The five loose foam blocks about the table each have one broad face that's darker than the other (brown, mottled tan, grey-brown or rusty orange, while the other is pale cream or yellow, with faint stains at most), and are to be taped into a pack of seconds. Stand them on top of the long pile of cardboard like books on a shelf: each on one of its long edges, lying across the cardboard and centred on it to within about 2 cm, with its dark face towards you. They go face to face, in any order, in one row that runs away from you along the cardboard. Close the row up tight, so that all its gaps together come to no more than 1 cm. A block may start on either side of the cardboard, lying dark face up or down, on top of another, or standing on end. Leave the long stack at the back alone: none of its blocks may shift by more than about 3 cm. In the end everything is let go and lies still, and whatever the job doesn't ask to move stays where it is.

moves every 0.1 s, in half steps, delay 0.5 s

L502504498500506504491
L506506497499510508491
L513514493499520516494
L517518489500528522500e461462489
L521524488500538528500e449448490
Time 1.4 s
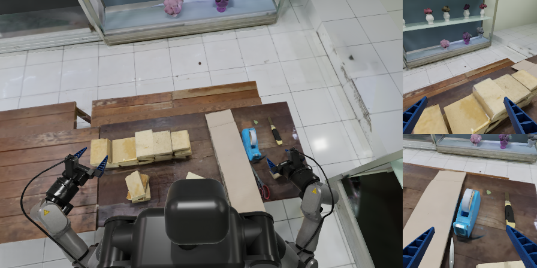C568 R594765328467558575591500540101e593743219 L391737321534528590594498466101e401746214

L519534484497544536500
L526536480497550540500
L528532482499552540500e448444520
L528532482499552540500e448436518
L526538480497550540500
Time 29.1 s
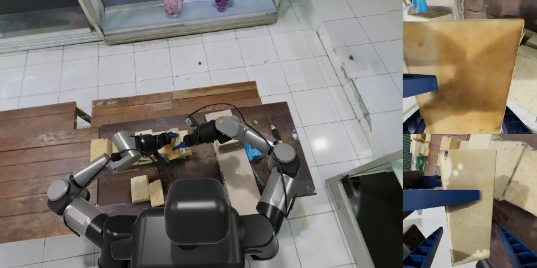C568 R475762333422561484551575542077e576704303 L468762347550575543423561483078e385713273

R500502500502500498460
R500498500500498500460
R502498502500500500460
R500498502500500500460
R500500502500500500460
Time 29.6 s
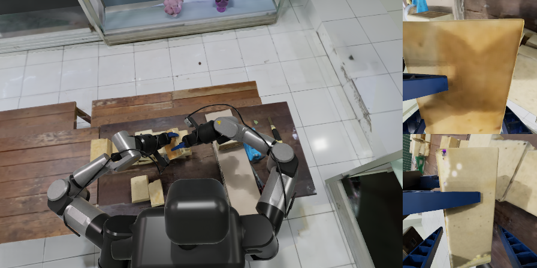C568 R474763333423561484551575542064e576704303 L468762347550575543423561483078e385713273

R500500502500500500460
R500498502500500500460
hold
L500500500500500500524
L500500500500500500524
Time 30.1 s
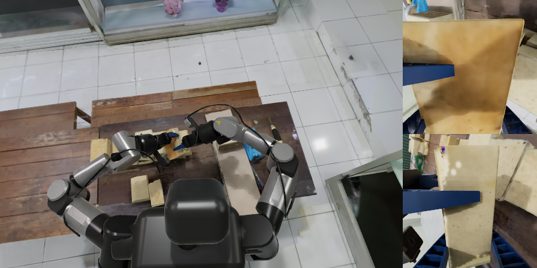C568 R475763333423562483551575542047e575704303 L469762347551575543423561483078e385713273

R502502502 L494494496500500500520
R502506500 L491486491
R510510501502498500490 L483476485
R514512501502496498490 L476472478498500502500
R534514503509492493490 L464484471491502509500
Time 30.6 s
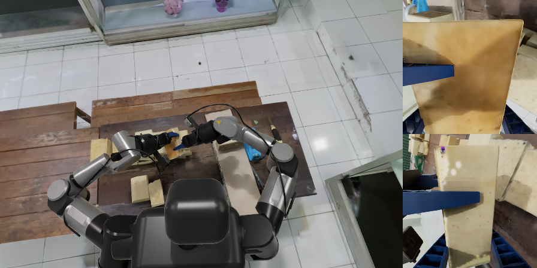C568 R475763334423562484551575542047e575704303 L469762347550575543423561483097e385712272

R550514506515486489490 L457498462485504515500
R574512506523476484490 L456522452478506518500
R588510505530470478490 L456544444472506524500
R602510504536464475490 L459570432468506527500
R610512501538460473490 L466582423468508527500
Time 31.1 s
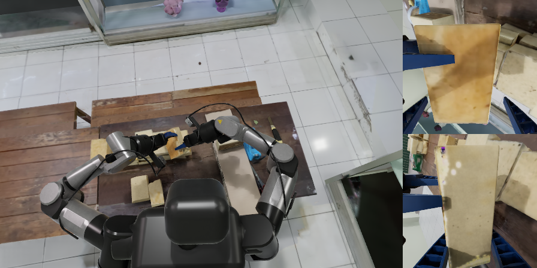C568 R480765335425565484551571548047e577702302 L462758341548579539420557481100e382708270

R616522502535458471490 L471586409468508525500
R616528502533456469490e532490481 L474580406472506524500
R616536502531454468490e530498480 L478574396474506522500
R615542497527452470490 L479572390474506520500e502504500
R619552498523452468490 L481568392476506518500e500502500
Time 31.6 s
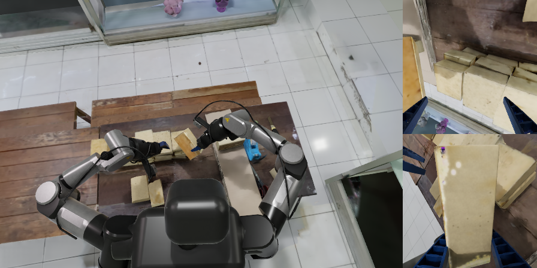C568 R501768336443581485544545577047e583697300 L452770326532593516410535475100e382705271

R619558498521454468490 L482560400481506516500
R611566497517456469490 L489550413485506513500
R603570496512458471490 L488542421487504511500
R580572499508468477490 L492528445489502507500e503496506
R564572501505476482490 L495518461492502505500e503486512
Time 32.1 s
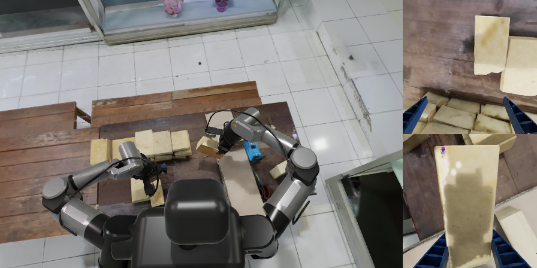C568 R531777337473596493513511599047e590694296 L446789301514599493404511474100e383709271

R540564505503484488490e498538498 L499508488
R522556504501490492490e494540502 L502502496
R504542502 L504500502
R500532502 L504500502e503478512
R500520500 L504500502e503474514
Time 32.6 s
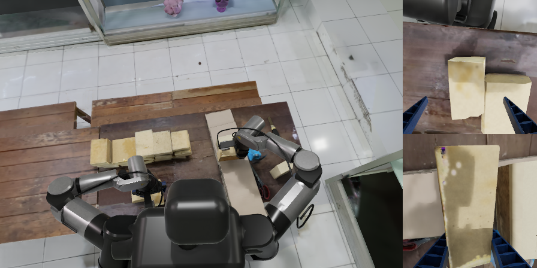C568 R555795339498600501479499598047e593697293 L443799284504598482403500476100e384710272

R500512496
R500506496
R500504498
R500504496
R500504496
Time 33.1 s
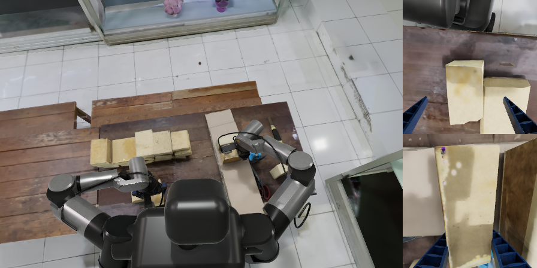C568 R557802341500600501477499597047e592703294 L443799284504598482403500477100e384708273

R500504496
hold
hold
hold
R500500500500500500514 L500512498500500500490
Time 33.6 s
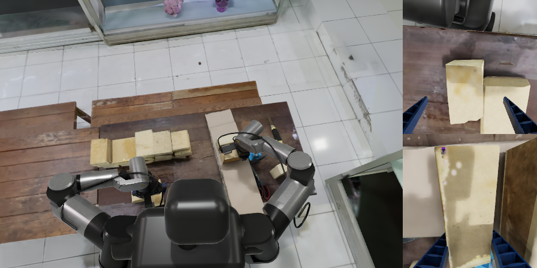C568 R557803341501600501476499597047e591703294 L444799284505598482403500476100e385707274

R500500500500500500513 L502524496500500500490
R500494500500500500511 L503546488500500500493
R500486500 L503562486
R500468502 L503566482
R500456504 L503560484
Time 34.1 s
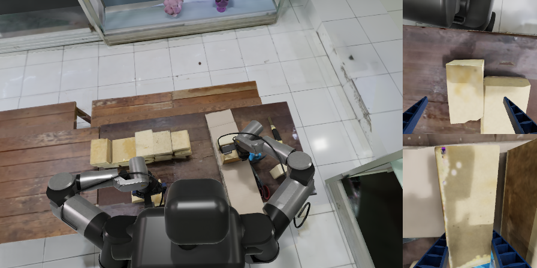C568 R557803341501600501476499597052e592703294 L444800284505598482403500476094e385709274

R500442506 L503552484
R500434506 L503548486
R499436508 L503536490
R499444508 L501524492
R500460504 L500512496
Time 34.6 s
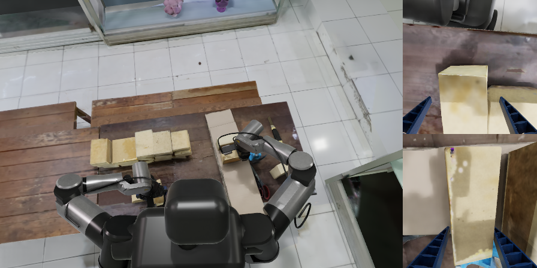C568 R557799340501600500476500597058e592701293 L444813282505598483403500476090e387715274

R500470504 L502504496
R500482504
R502490504
R502494504
R502496502
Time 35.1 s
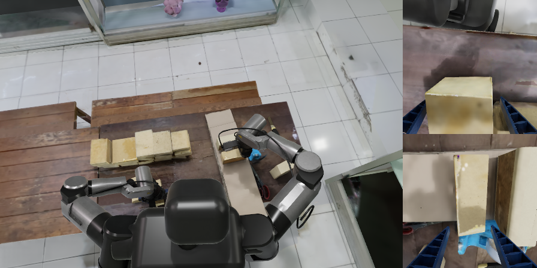C568 R556786340501600500476500597058e594695292 L445821280505598482403500476090e388720273

R500496502
R500496502
R500496502
hold
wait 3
L498500500500500500460
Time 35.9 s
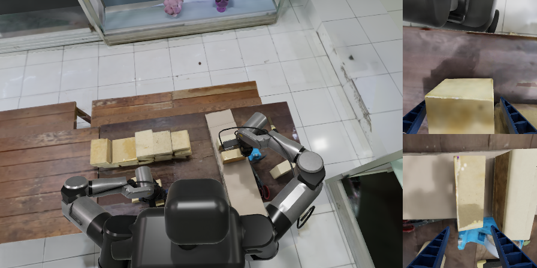C568 R557784340501600501476499597058e595694292 L445821280505598482403500476090e388720273

L498500500500500500460
L498500502500500500460
L500500502500500500460
L500500502500500500460
L500500502500500500460
R490500495502496504520 L500490502
R483498491505490508520 L500482502
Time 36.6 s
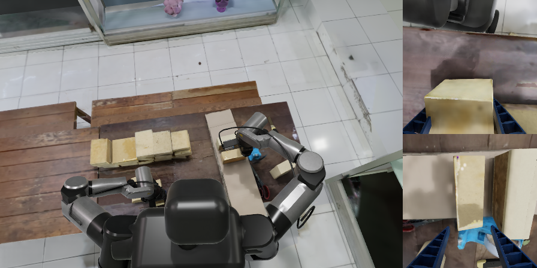C568 R557784340501600501476499597058e595693292 L445821279505598482403500476066e388720273

R466498479509480515511 L506468502500502498490
R454498470512474519500 L510458505500506496490
R435496457518464528500 L525448512499512486490
R424496448521458532500 L537444517500518480490
R419496441523454534500 L560446529501524468490
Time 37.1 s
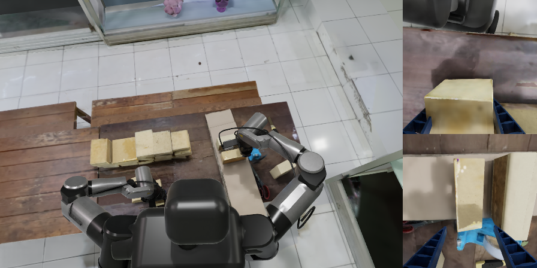C568 R554783340497600503473497596077e597693290 L445819280505598482403501476066e388719273

R415496439523452536500 L576450532499532460490
R415496437523452536500 L583456539499534458490
R415494437521454536500 L589458539498534456490
R417496439521456536500 L589460539498534454490
R420496443519456534500e507546483 L585462539498532456490
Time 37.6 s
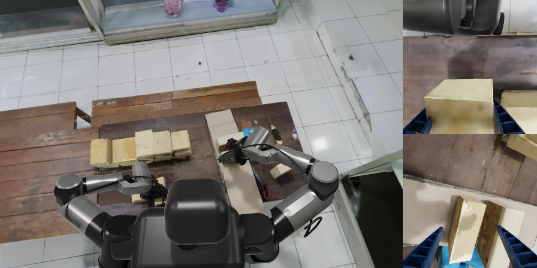C568 R534781328465592516444466576077e605693280 L455806282521595478402520493066e387714275

R434500448516464529500e503552488 L574468532497528464490e537544519
R441498461512472525500 L558472523498524472490e539542517
R462502473507482517500 L541482513498516480490
R471500484505488512500 L525488508497510486490
R487504491503494506500 L512494503498504494490
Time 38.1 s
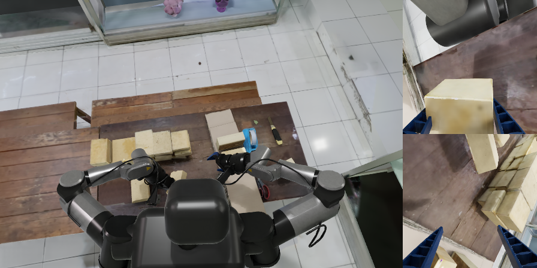C568 R514778315435575512434436541077e609696274 L475796290546582466418554520066e391716279

R496504496
hold
hold
hold
R490510501
